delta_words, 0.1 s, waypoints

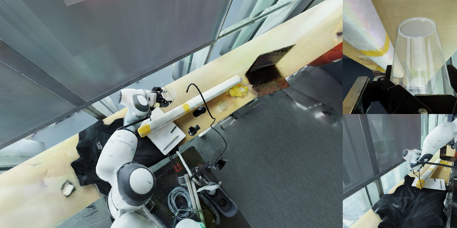R -2 856 418, 72 62 31, -41 1 91, 79. Camera 986, 2 94 33, 100 -2 0

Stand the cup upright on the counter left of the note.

R right 4 up 5 near 6 tipaway 0 close 1
